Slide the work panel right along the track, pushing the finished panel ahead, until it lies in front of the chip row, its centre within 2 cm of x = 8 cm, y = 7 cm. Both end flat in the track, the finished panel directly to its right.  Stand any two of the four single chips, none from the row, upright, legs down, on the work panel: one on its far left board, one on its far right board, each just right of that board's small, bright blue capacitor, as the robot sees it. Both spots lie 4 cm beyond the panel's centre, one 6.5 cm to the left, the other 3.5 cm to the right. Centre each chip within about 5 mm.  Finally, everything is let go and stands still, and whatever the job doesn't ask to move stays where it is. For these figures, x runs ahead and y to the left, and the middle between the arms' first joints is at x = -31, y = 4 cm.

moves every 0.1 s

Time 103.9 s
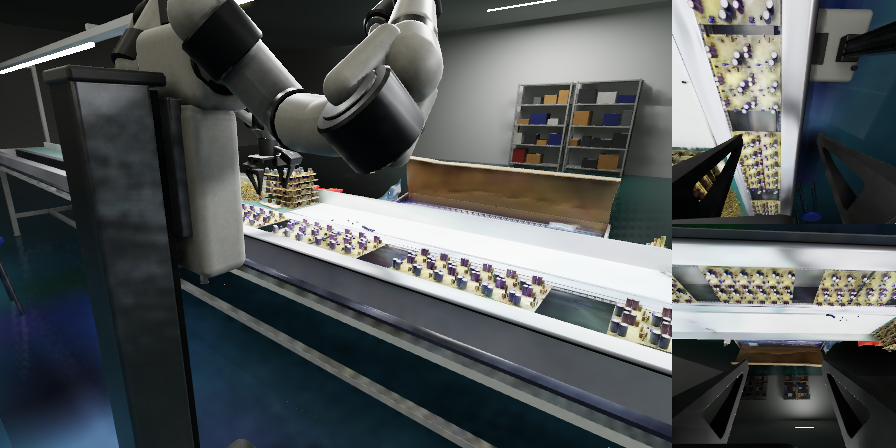C516 R531506439534584542422500563089e508500348 L455550515503600505435505425089e377465508

L501504504500500500466
L502509507499501500466
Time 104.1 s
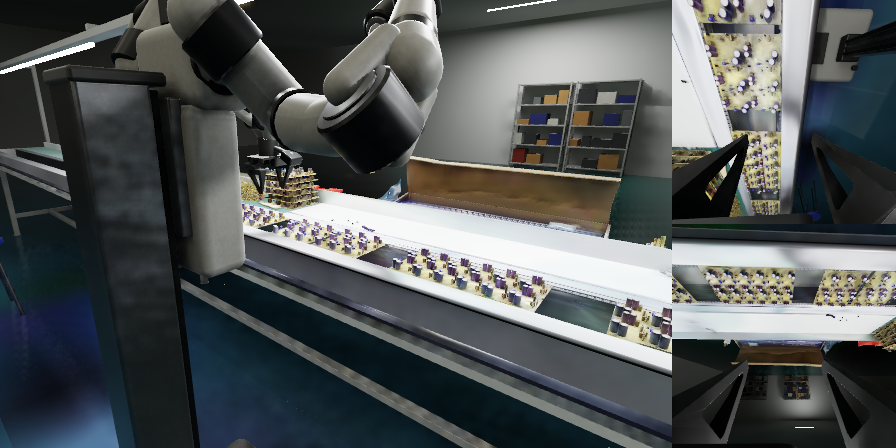C516 R531506439534584542422500563089e508500348 L455551516503600505435505424066e377465508

L503517516499503500480
L504523520498505501500
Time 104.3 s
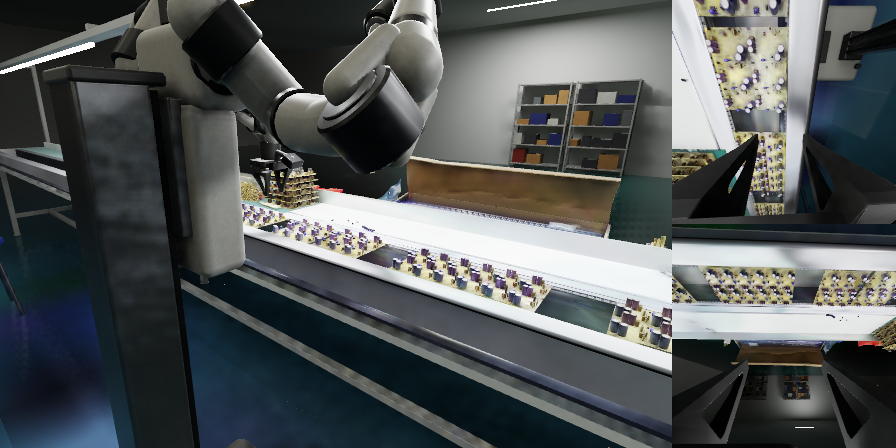C516 R531506439534584542422500563089e508500348 L456555520503600504433505426054e378466508

L504526523498506501500e511508506
L505524521498506501500e512508506
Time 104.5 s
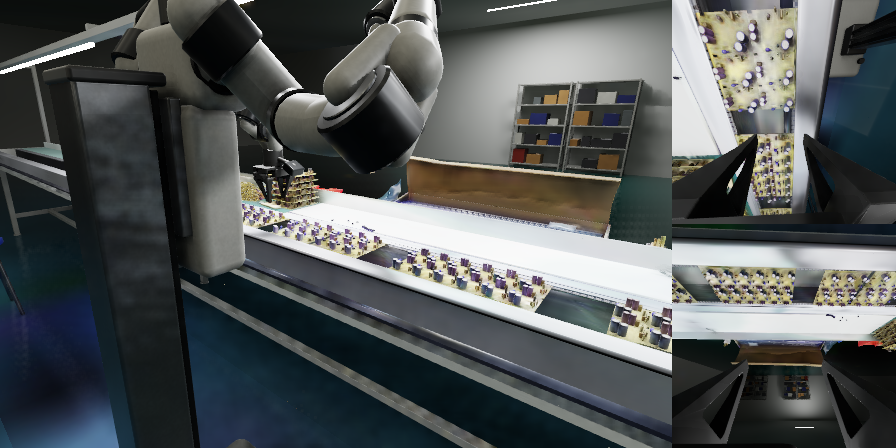C516 R531506439534584542422500563089e508500348 L456559524502600503431504428054e379468509

L505520517499505501500
L505511506499503500500
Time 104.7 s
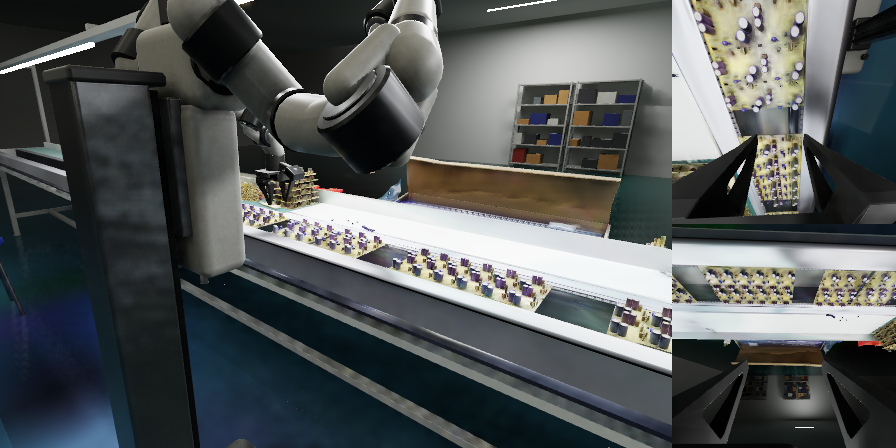C516 R531506439534584542422500563089e508500348 L457563529502600503429503430054e382469510

L504510505498503500500
L503512507498504501500
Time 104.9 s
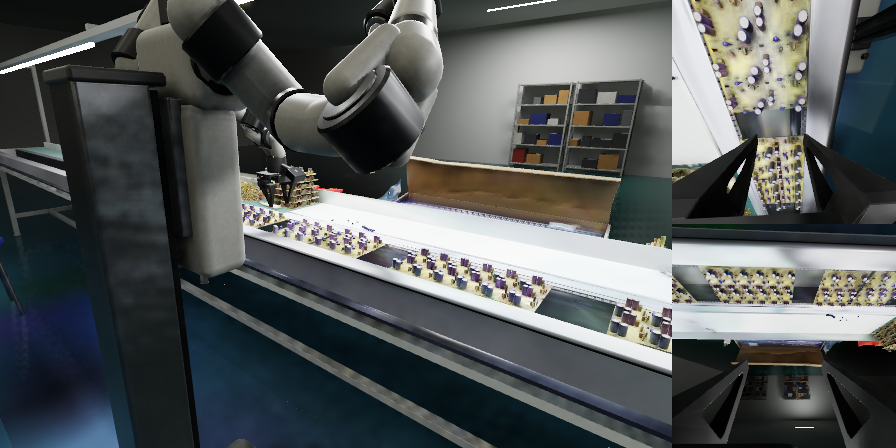C516 R531506439534584542422500563089e508500348 L458565531502600502428503431054e382471511

L502512510499503501500
L502510505
